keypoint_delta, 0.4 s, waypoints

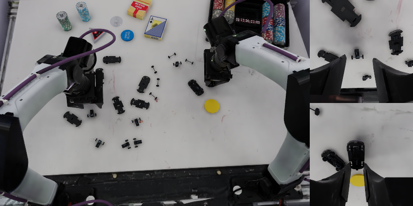R 191 769 392, -2 96 26, 100 3 -2, 28. L -206 755 303, 4 98 20, 100 -5 6, 53. Camera 803, 0 93 37, 100 0 0

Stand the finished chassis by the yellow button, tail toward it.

R502504497533503494477501493 L500526503488506490489500478
